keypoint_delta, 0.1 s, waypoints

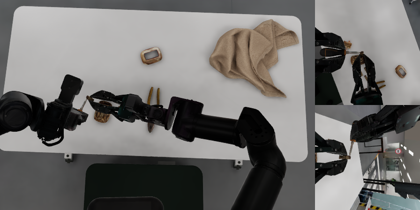R -220 1135 247, -93 23 29, 30 3 95, 11. L -259 1107 194, 6 96 26, 92 4 -38, 18. Camera 1291, 0 98 20, 100 0 0

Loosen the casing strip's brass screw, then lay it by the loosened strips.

R498499498503499509496498488 L474501511530491491564501475
